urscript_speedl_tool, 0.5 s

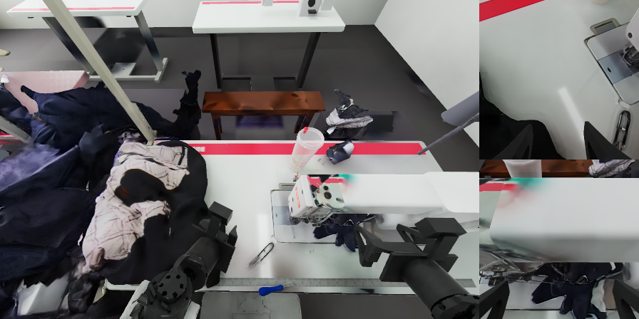R 299 405 61, 2 60 80, 100 0 -2, 89. L -42 465 80, 33 71 63, 90 -2 -44, 43. Camera 622, -1 86 51, 100 2 0

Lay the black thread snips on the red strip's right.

speedl(in_tool([0.000, 0.000, 0.000, 0.00, 0.00, 0.00]), a=5) # right
rq_move(2) # right
speedl(in_tool([-0.118, 0.174, 0.051, -0.51, -0.29, 0.60]), a=5) # left
rq_move(130) # left
